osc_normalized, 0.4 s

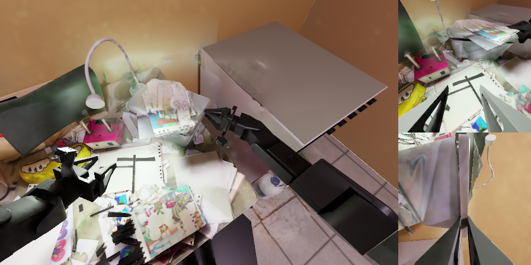R 567 -12 106, 44 90 3, 6 -7 100, 11. L 374 287 131, 80 -28 -53, -34 -94 -1, 58. Base. Camera 218 24 565, 50 -1 -86, -1 -100 1

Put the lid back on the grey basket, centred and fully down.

[-0.022, 0.015, -0.007, -0.007, -0.003, 0.001, 1.00, 0.000, 0.000, 0.000, 0.000, 0.000, 0.000, -0.20, 0.000, 0.000, 0.000]
